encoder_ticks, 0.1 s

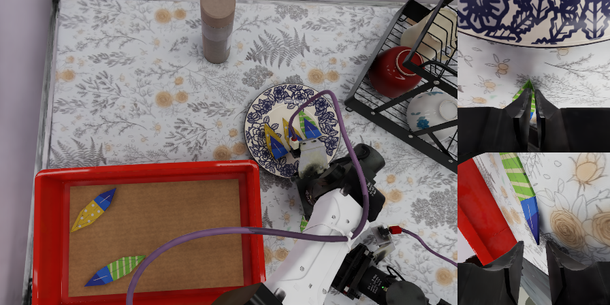R joints 56 81 14 28 -1 91, 146 -15 21, 41 66 -63, -36 -52 -77, 28. L joints -45 127 98 -61 0 -60, 268 -1 15, 0 1 -100, 27 -96 -1, 5. Camera 294 213 723, 13 -5 -99, 2 -100 5
2682,2968,2212,2363,2032,3084,28,1534,3495,3167,1348,2050,1366,5

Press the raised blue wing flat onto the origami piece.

2649,2999,2265,2293,2004,3045,28,1538,3511,3133,1390,2048,1370,4
